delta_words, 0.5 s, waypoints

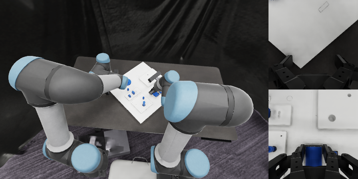R 156 916 555, -23 94 26, 73 -1 68, 37. L -165 945 581, 0 99 -12, 0 -12 -99, 85. Camera 963, 2 85 52, 100 -3 0

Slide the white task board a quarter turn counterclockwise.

R right 2 down 4 away 7 tipnear 1 ccw 6 close 36 L left 2 down 1 near 31 ccw 6 open 1
